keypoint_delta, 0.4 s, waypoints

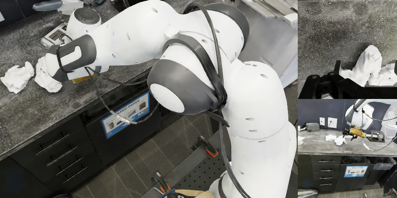R -299 816 613, -39 92 10, -76 -25 -60, 88. Camera 942, 0 85 53, 100 0 0

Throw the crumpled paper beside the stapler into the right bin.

R465507500501495506507505510
